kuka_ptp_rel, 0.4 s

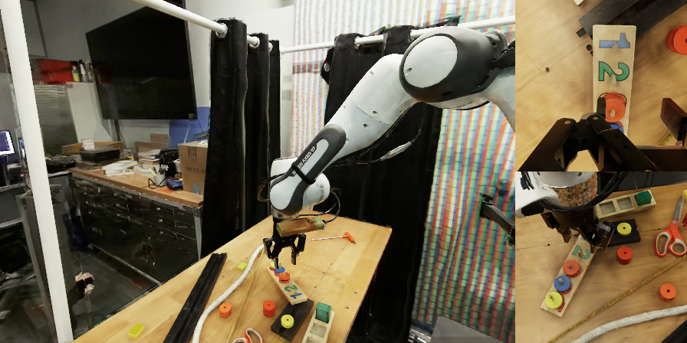R joints -20 32 13 -114 -9 143 23, 595 -68 111, -4 3 -100, 42 91 1, 52. Camera 138 476 597, 70 -67 -24, -69 -72 -3

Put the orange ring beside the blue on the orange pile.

PTP_REL {A1 -1.25, A2 1.55, A3 -0.17, A4 3.07, A5 0.27, A6 -2.30, A7 -1.81}
GRIP(52.8)
